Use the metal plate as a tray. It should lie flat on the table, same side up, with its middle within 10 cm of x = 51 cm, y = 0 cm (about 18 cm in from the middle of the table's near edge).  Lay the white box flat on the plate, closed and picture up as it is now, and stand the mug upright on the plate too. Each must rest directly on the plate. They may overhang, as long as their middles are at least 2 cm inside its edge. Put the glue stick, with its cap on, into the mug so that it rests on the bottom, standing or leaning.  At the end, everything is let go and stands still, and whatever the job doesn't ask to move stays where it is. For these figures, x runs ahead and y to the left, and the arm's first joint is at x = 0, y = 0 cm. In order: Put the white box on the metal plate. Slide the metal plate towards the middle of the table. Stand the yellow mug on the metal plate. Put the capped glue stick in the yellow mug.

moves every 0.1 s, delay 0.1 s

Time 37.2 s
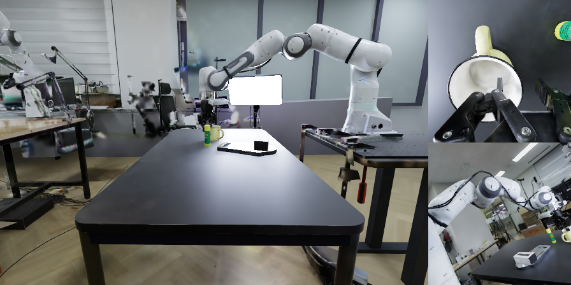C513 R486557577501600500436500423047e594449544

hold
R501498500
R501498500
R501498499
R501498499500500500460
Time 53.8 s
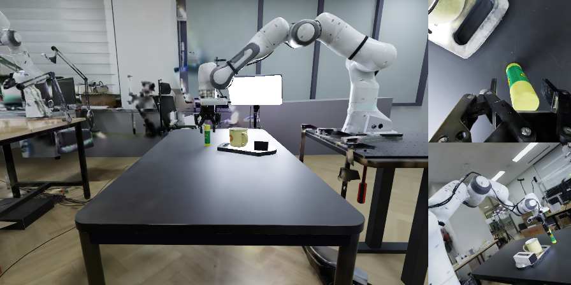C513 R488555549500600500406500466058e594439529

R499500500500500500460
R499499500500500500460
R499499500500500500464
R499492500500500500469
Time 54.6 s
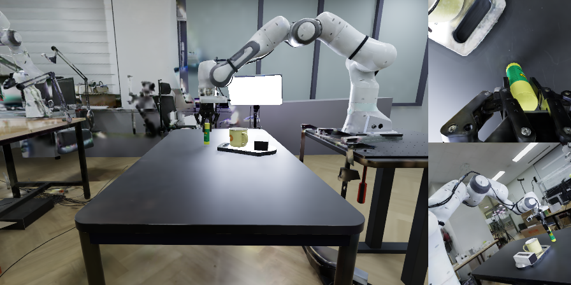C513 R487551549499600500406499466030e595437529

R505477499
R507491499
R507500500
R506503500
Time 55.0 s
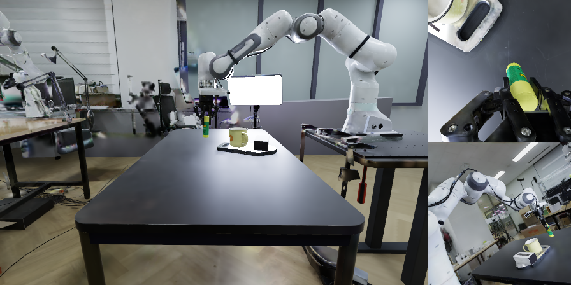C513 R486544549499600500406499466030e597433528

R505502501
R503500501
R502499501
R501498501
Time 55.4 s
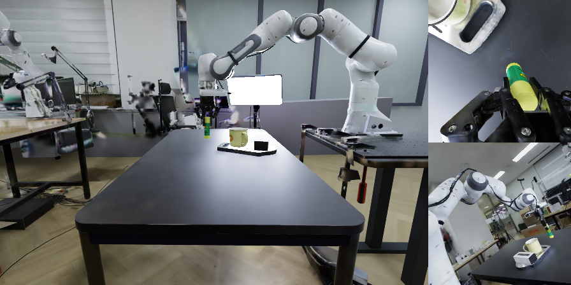C513 R487545549500600500406500466030e597433528

R501498500
hold
hold
hold
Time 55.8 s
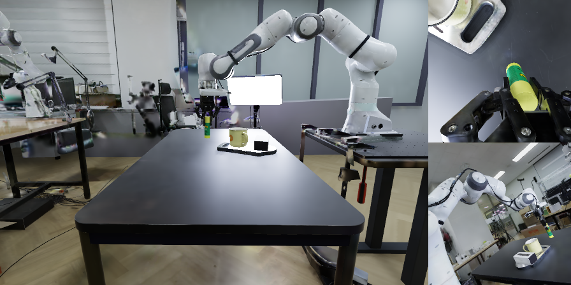C513 R487544549500600500406500466030e597433528

hold
hold
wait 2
R502487499
R504474498
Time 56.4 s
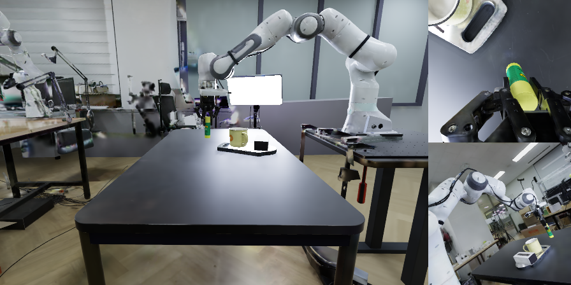C513 R488544549500600500406500466030e597432528

R515459491
R526449485
R536453480
R543461478
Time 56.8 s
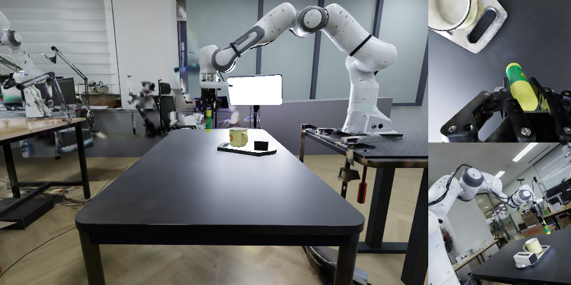C513 R491532546500600501406500466030e602423526

R545471479
R546480479
R545485479
R543487479
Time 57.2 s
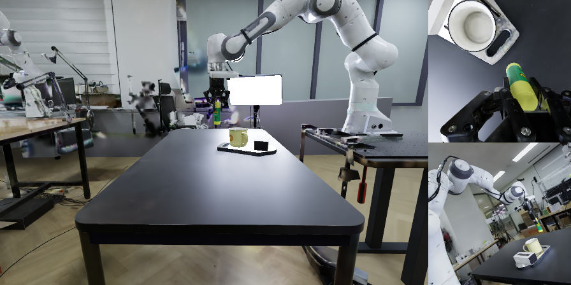C513 R502524540502600500406502466030e611411524

R543491478
R543493478
R541495479
R534510482
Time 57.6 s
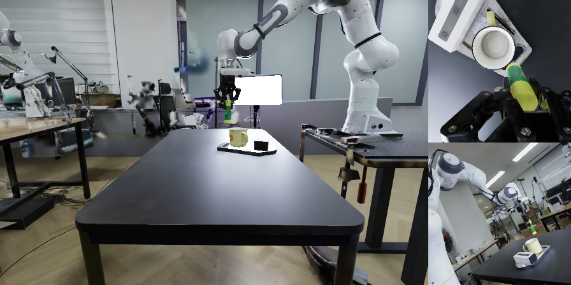C513 R515522533503600500406503466030e620402522

R527523486
R518527491
R508535495
R499538498
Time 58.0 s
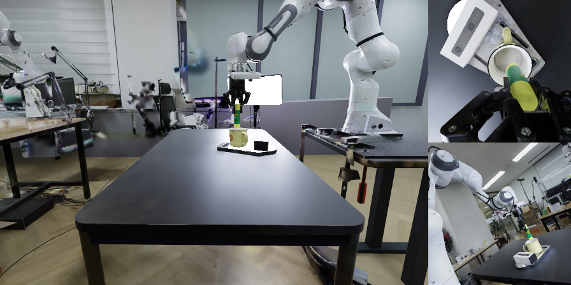C513 R527529529503600500406503466030e624399520

R493535499
R489536499
R486534498
R485531497
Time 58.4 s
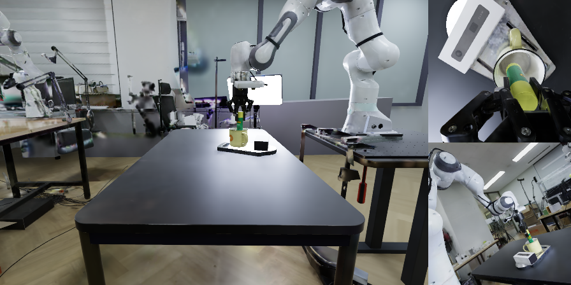C513 R529537530502600501406503466030e622401520

R485522496498500503490
R485519496498501503490
R485516496498501503490
R485516496498501503490
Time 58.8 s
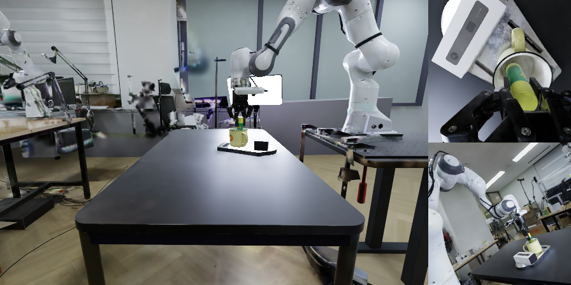C513 R529543530502600502406503466030e619403519

R485516496498500502490
R485513496498500502490
R486513496498500503490
R486513496498500503490
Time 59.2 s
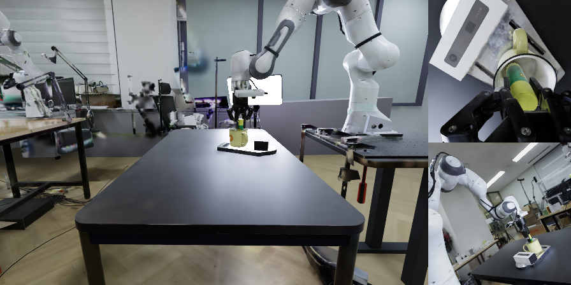C513 R529546530503600502406503466030e617404519

R487514496498500503490
R488513496497501503490
R487510496497501503490
R487508497497500503490
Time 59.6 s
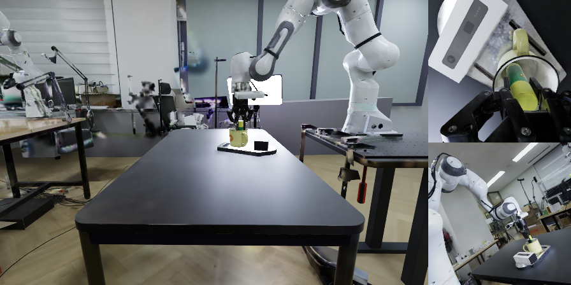C513 R529547529503600502406503466030e617405519

R487506497498500503490
R487506497498500503490
R487506497498500503490
R489506498
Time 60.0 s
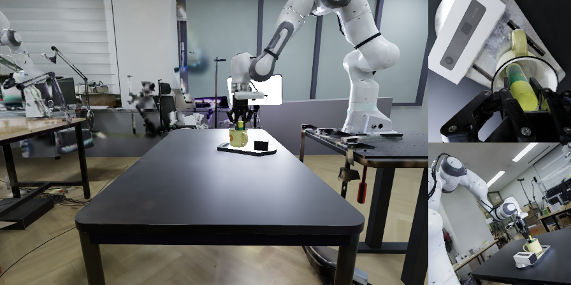C513 R529548529502600502406502467030e616405519

R491505499
R493503501
R495503501
R498503500
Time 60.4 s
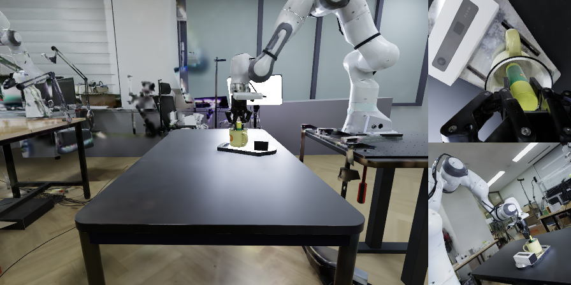C513 R526548529500600500406500467030e615406520

R500503500
R501503499
R501503499
R501502499
R501502499
R501502500
R501502500
R501502500
R501502500
R501502500500500499514
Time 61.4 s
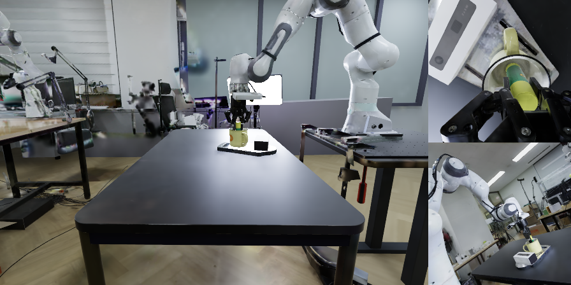C513 R526548529500600500406500466030e615407520

R501502500500500499513
R501502500500500499513
R501500500500500499508
R502484500
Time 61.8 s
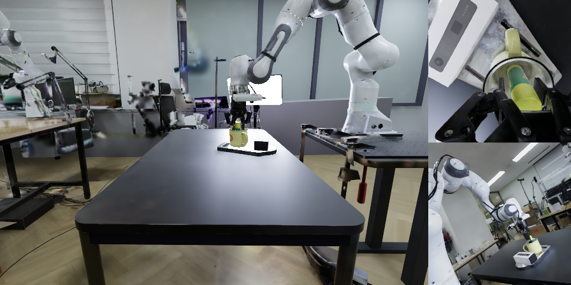C513 R526551528501600500406501466043e614407520

R505471500
R507453500
R508438500
R510427501
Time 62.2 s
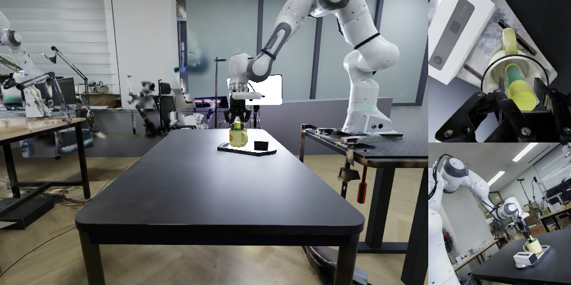C513 R525544528500600499406500466043e617405520

R511422502
R513425503
R514430504
R514451504
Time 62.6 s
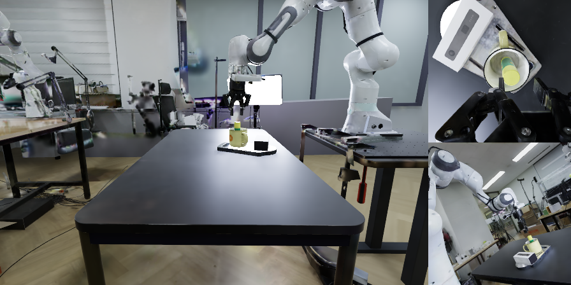C513 R524527527499600498406499465043e625399521

R513470504503501499500
R513485504503501499500
R513493504503502498500
R513495504503502498500
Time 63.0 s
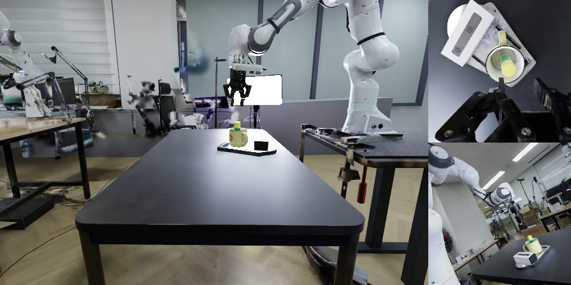C513 R524518527499600497406498465043e630395521

R512495504503502498500
R510494503
R508494501
R506494500
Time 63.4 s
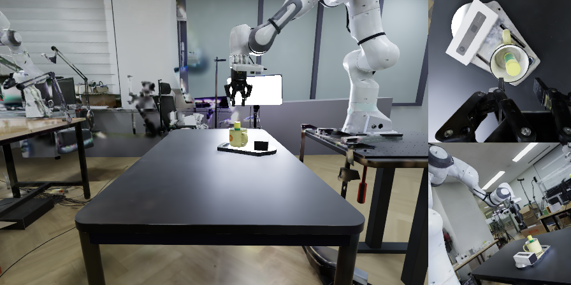C513 R526518528500600500406500466043e631395521

R504496500
hold
hold
R499502500
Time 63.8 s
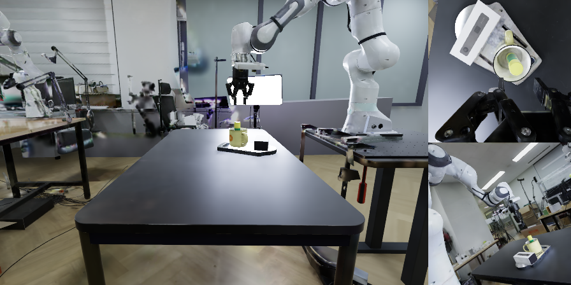C513 R528516528500600500406500467043e633394521

R498502500
R498502500
R497502500
R497502500
R497502500
R497502500
R497502500
R497502500
R497502500
R497501500
R497500500
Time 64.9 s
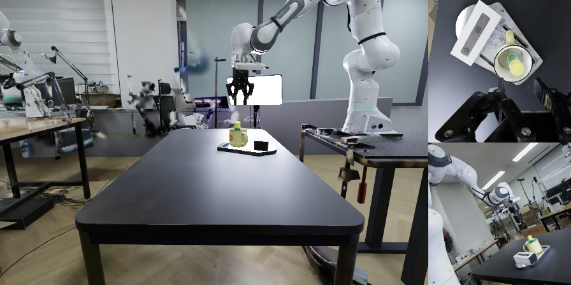C513 R528517528501600500406501467043e632394521

R497500500
R498500500
hold
hold
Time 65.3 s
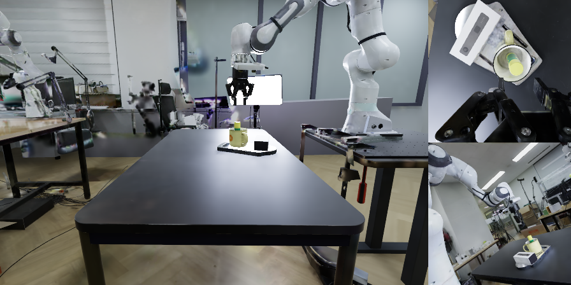C513 R528517528501600500406501467043e632394521

hold
hold
hold
hold
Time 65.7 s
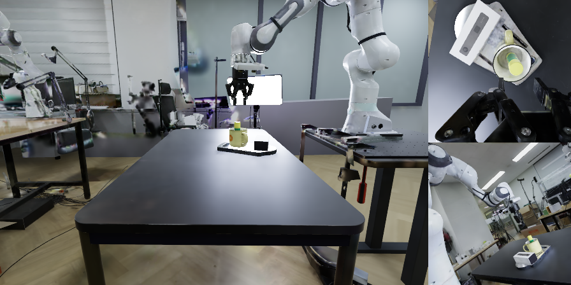C513 R528517528501600500406501467043e632394521

done
